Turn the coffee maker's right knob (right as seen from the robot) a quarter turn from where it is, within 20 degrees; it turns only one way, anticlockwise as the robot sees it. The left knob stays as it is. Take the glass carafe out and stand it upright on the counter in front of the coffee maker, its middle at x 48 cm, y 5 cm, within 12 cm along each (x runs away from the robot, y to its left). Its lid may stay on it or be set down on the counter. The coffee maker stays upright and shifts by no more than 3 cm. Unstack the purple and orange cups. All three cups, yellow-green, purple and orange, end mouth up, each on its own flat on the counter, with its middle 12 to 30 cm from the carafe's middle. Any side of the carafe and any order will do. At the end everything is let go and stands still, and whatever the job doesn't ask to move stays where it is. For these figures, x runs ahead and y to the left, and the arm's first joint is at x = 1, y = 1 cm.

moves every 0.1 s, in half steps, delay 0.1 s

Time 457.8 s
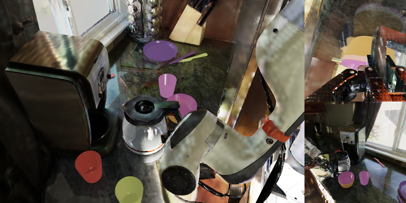C545 R527655372516556582403523503018e593527336

R497498504
hold
hold
hold
hold
R493476468500498500524
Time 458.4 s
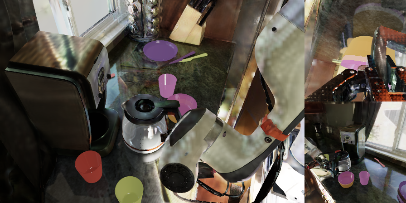C545 R526656373516556581403522504018e593527336

R489456436500498500524
R483432408494488501524
R488420390486478498515
R497420394479466495507
R504422404474460493500
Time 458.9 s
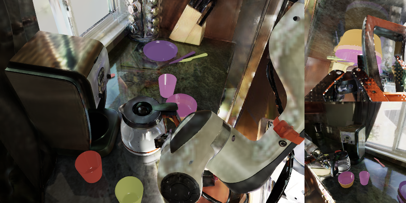C545 R521646360509559581402518498042e598526338

R508426413471456492500
R513430418470452493500
R516432419471450492500
R515436417471448495500
R511440414471448495500
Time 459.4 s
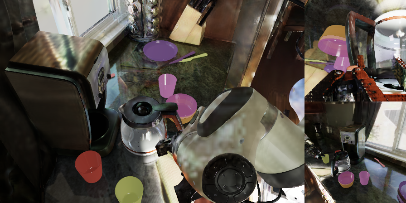C545 R517630343490571570405514471042e613523351

R507442411471448495500
R507444410471446495500
R506446408471446495500
R505446406471446495500e554518556
R506446403473446495500e546518548
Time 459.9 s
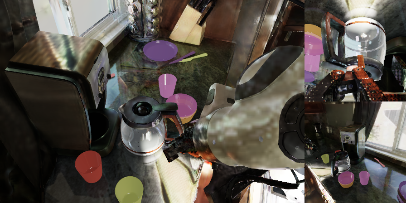C545 R515615328471582550417505444042e625525364

R508468431482460495500
R510490457491474495500
R511510477496484493500
R509522482501488493500
R510524484501490493500
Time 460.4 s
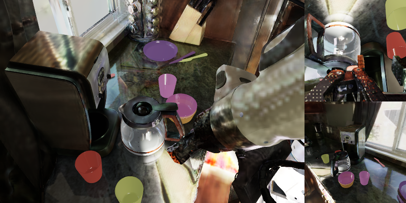C545 R514606320463586536427497431042e631527370

R510524484501490493500
R509522487502492495500
R505516491503494496500
R502508495
hold
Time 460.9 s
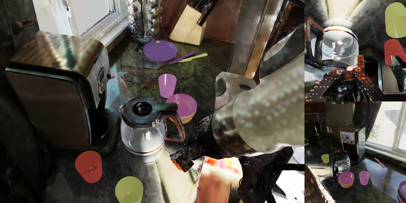C545 R516609318464587535431500428042e631527370

hold
R498496501
R497496504
R497496504
R497496504
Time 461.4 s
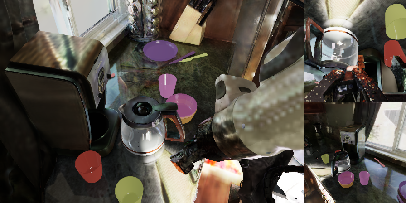C545 R516610317464586535431500428042e630527369

R497496504
R497496504
R499496503
hold
hold
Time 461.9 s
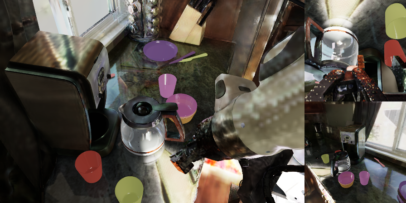C545 R515609318464586535431500428042e630527369

hold
hold
hold
hold
hold
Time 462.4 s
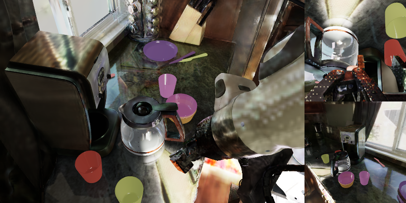C545 R515609318464586535431500428042e630527369

done
